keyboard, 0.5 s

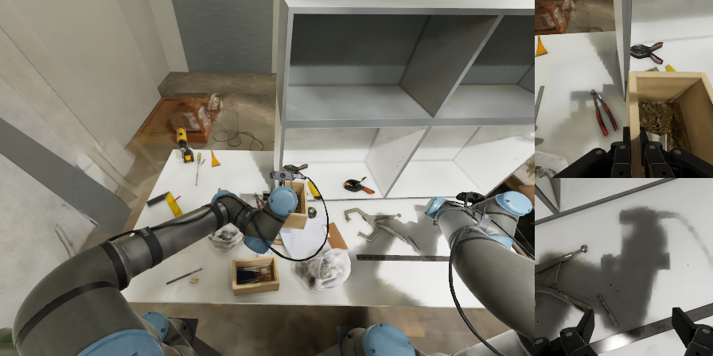R 770 806 488, 10 94 32, 96 0 -28, 88. L 59 685 545, 5 75 66, 100 0 -8, 12. Camera 966, 1 73 69, 100 -1 0

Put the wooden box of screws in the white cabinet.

R> x1 L> d93 f1 w110 q2 x12
